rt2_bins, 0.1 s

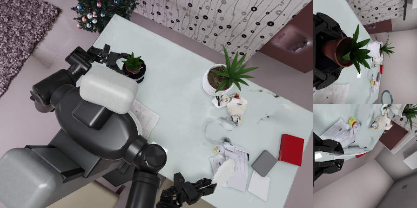R 66 -545 250, 73 -63 -28, -25 -62 74, 14. L 357 169 159, 40 -82 -41, -90 -44 2, 78. Camera 52 -214 1199, 18 13 -97, 58 -82 0

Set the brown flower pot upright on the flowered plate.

0 128 128 128 157 105 115 255 128 128 133 128 128 128 153
